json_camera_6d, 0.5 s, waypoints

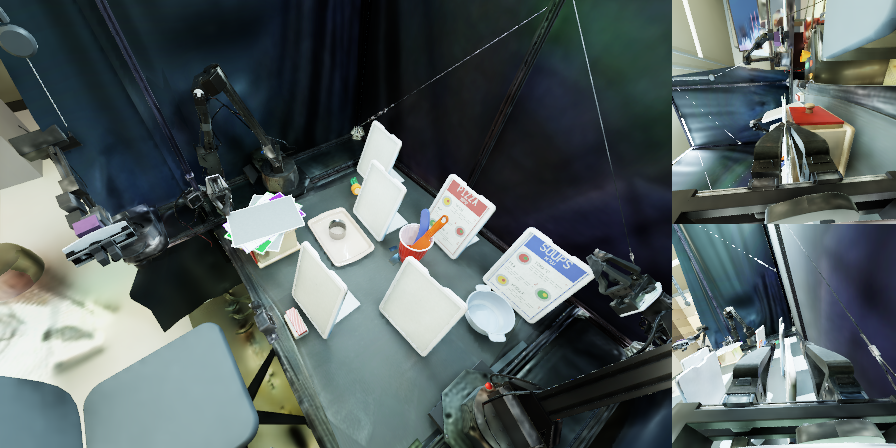R 569 73 622, -47 -81 36, 81 -23 54, 35. L -332 -29 876, 39 71 -59, 0 64 77, 1. Camera 772, 0 -64 -77
{"right": {"position": [0.569, 0.073, 0.622], "rotation": [0.358, -0.542, -0.760, 0.808, -0.228, 0.543], "gripper": 0.035}, "left": {"position": [-0.332, -0.029, 0.876], "rotation": [-0.921, 0.300, -0.249, 0.001, 0.640, 0.769], "gripper": 0.001}}

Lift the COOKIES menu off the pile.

{"right": {"position": [0.576, 0.070, 0.610], "rotation": [0.359, -0.542, -0.760, 0.808, -0.228, 0.544], "gripper": 0.036}, "left": {"position": [-0.332, -0.034, 0.869], "rotation": [-0.921, 0.298, -0.250, -0.001, 0.641, 0.768], "gripper": 0.000}}
